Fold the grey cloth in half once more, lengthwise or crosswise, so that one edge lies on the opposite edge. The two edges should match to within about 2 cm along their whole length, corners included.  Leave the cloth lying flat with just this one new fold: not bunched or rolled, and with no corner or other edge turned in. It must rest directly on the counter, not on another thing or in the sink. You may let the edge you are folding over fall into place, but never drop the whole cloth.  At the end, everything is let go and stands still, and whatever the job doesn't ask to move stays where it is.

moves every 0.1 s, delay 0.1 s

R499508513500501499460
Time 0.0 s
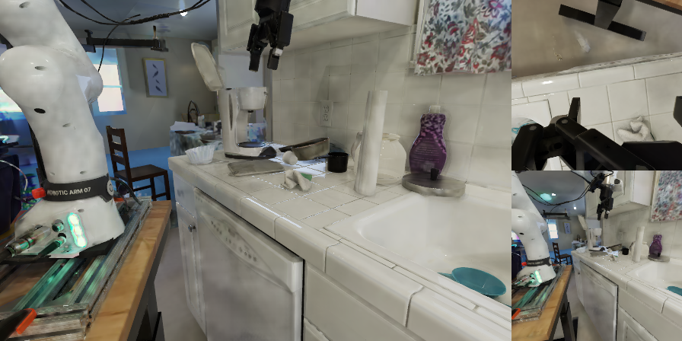C516 R502491409479598493457497590088e399410388

R498516525500501498460
R498524537501502497460
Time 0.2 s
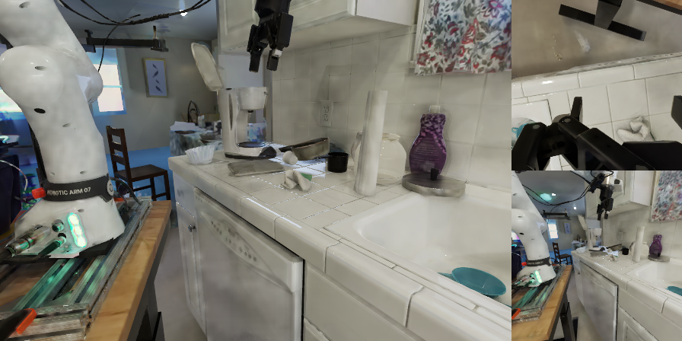C516 R502492410480598492457498590075e399410388

R497520532501502498460
R497521534501503498469
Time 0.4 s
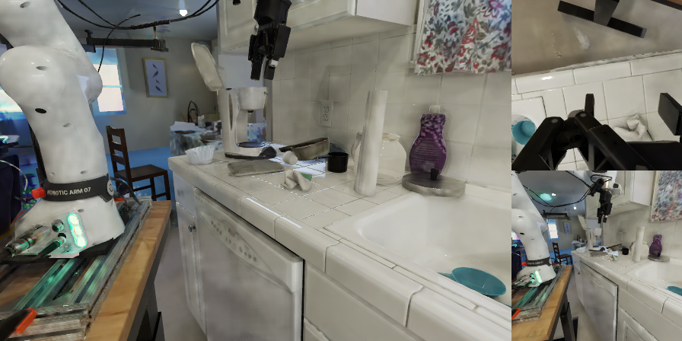C516 R501496416481598492457499590055e400410389

R497522535502504498479
R497525540502504497488
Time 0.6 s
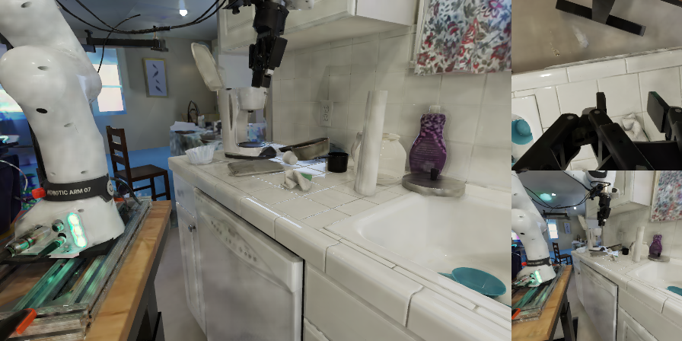C516 R501499420482598493457499590036e400410389

R497519532502504498500
R497521533502504498500
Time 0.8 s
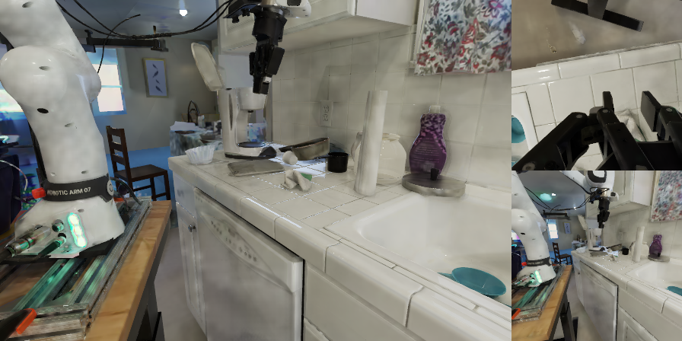C516 R501502425483598493458499591034e401410390

R498522534502504497500
R498526539502504497500
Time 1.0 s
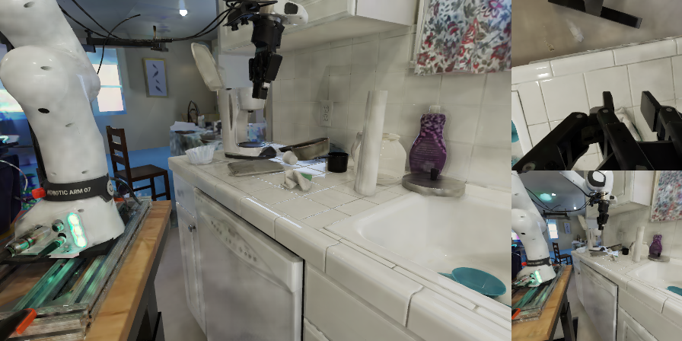C516 R501505429484599494459499591034e402410391

R497520531501503498500
R496522532502503498500
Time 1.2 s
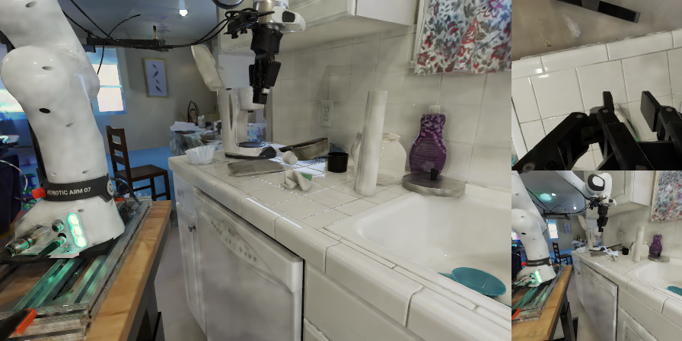C516 R500508433486599494460500592034e403410391

R497524534502504498500
R497527538502504497500
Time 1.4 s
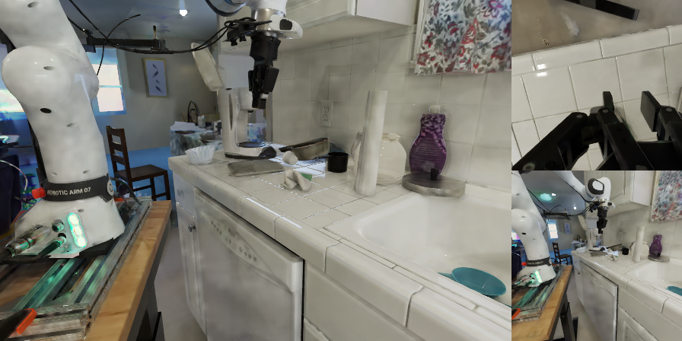C516 R500512439487599495461500592034e405410393

R497522530502504498500
R497524531502504498500
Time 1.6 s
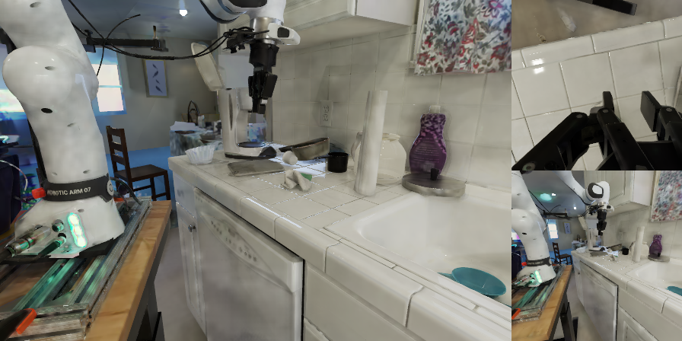C516 R500516444488599495462500592034e406410394

R497525532502504498500
R497529536502504498500
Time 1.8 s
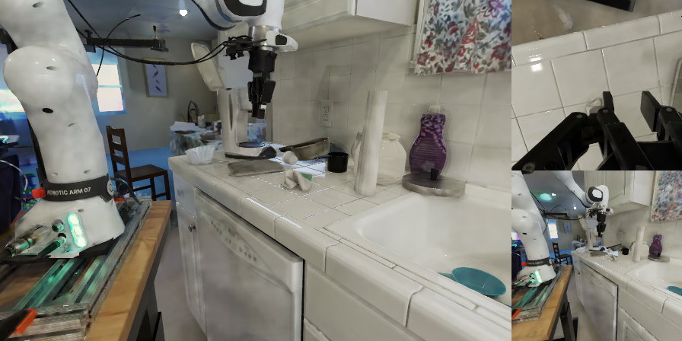C516 R500519448490599496463500593034e408411395

R497523529502503499500
R497526530502503499500
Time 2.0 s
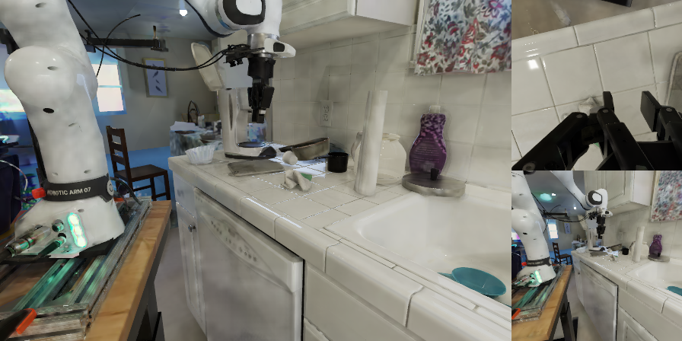C516 R499523453491599496464500593034e411411396

R498528530502504498500
R498532534502504498500
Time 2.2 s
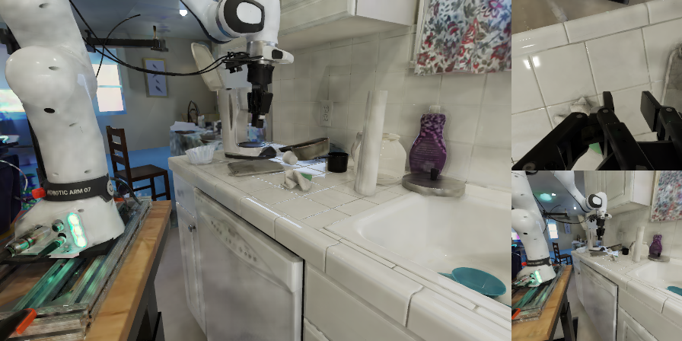C516 R499527456491600497465500594034e413411398

R497525526501503498500
R497527526500503498500
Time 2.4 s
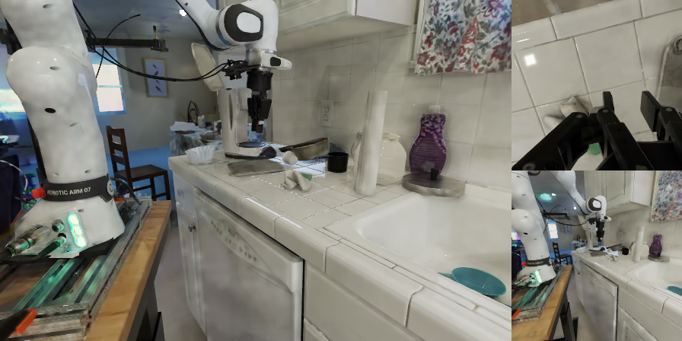C516 R498531461492600498466499594034e416412399

R499529526500503497500
R500534529500503497500
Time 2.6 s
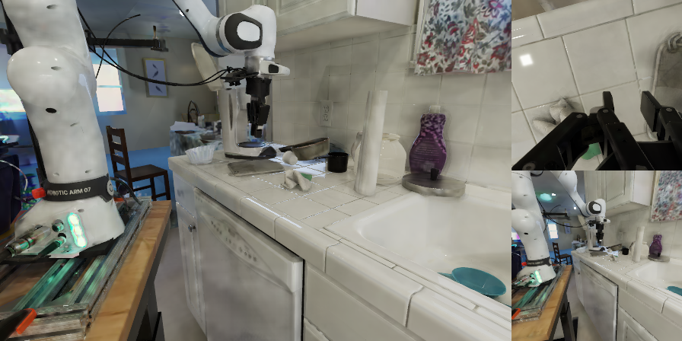C516 R498535465493600499467499594034e419412401

R500527522500503497500
R500530523500503497500
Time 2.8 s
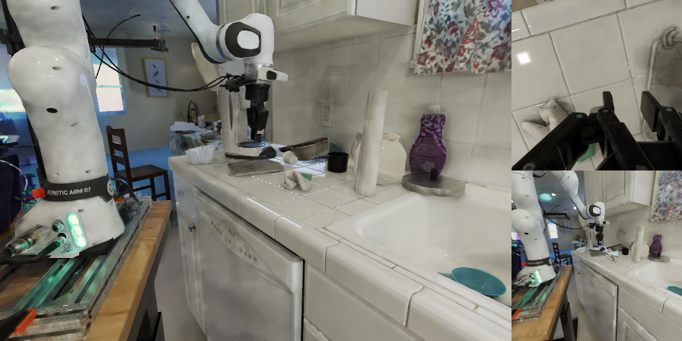C516 R497540469494600499468499595034e422413403

R501531524499503497500
R501533526499503497500
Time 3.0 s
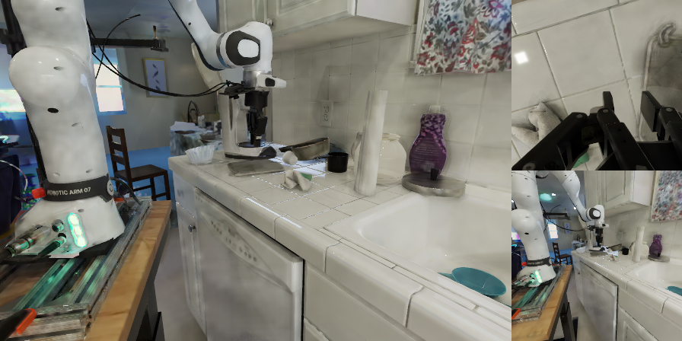C516 R497544472495600500469499595034e425415405

R501527523499502497500
R503524522
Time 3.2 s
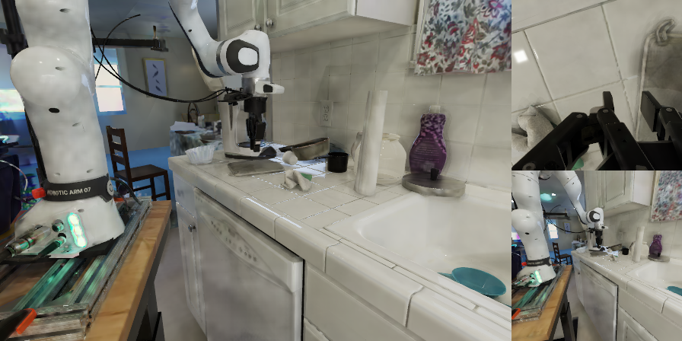C516 R496549475496600499470500595034e428416406

R505520520500502498500
R505517519
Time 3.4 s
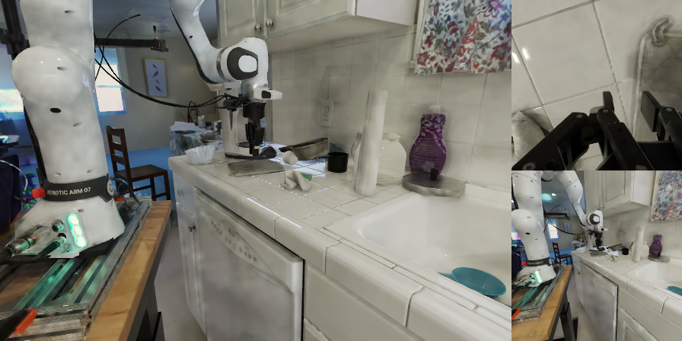C516 R496552477497600499471500596034e431417408

R505515517
R505513515500501498500
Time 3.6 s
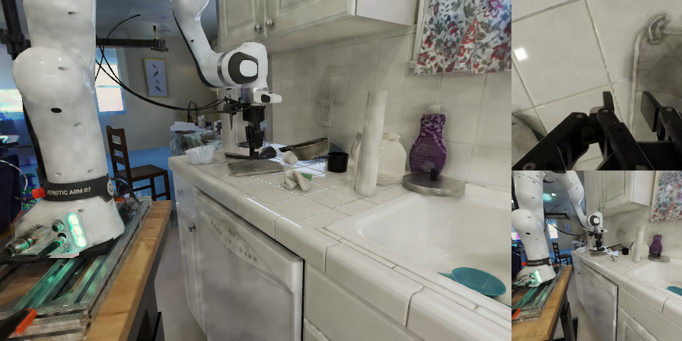C516 R496555479497600500471499596034e433418410

R505510513
R505509511
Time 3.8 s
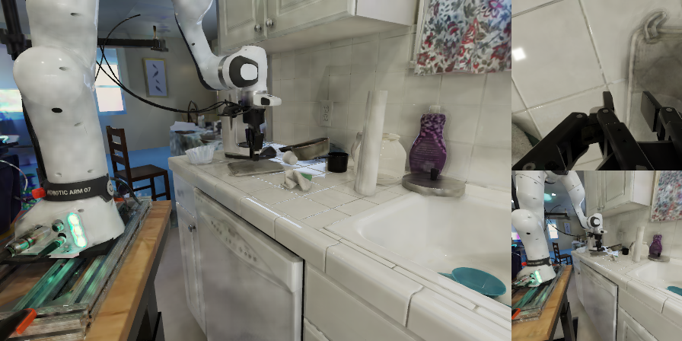C516 R496557481498600500471499596034e434419411

R505508510
R505507510500501498500
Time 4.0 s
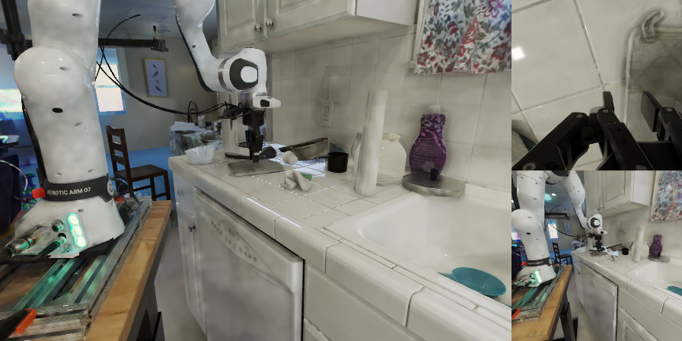C516 R496558482498600500472499596034e435420411

R505508510
R505505508
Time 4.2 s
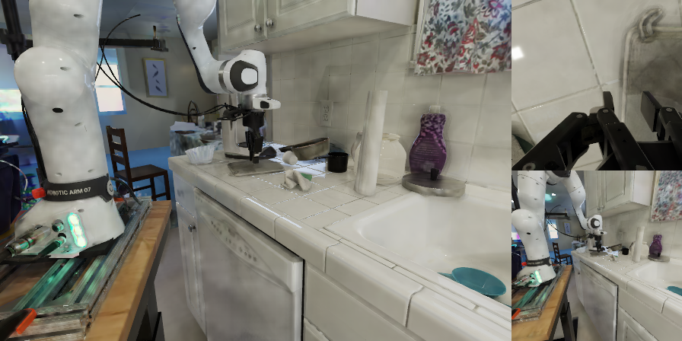C516 R496559483498600501472499596034e436420412

R506503506
R506501504
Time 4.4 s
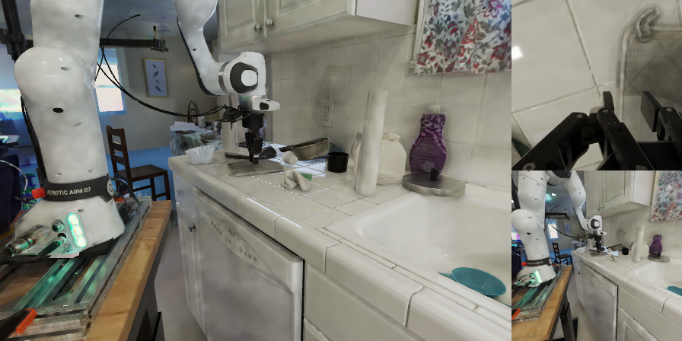C516 R495560484498600501472499596034e437421412

R507500503
R506500502
